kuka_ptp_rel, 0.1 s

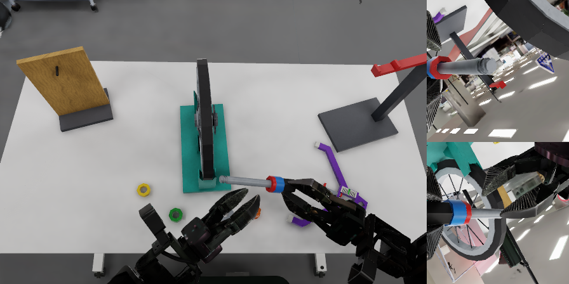R joints 10 -39 4 -84 33 -64 0, 371 -154 170, 52 85 6, 37 -29 88, 28. L joints 12 32 -41 -116 65 -7 -12, 349 -71 189, 65 -75 11, -50 -32 80, 51. Camera 154 26 861, 43 -2 -90, 1 -100 3

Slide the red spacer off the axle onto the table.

R: PTP_REL {A1 -0.03, A2 -0.02, A3 0.03, A4 0.08, A5 0.11, A6 -0.06, A7 -0.17}
R: GRIP(0.0)
L: PTP_REL {A1 -0.03, A2 0.00, A3 -0.01, A4 0.00, A5 0.00, A6 0.00, A7 0.05}
L: GRIP(52.3)
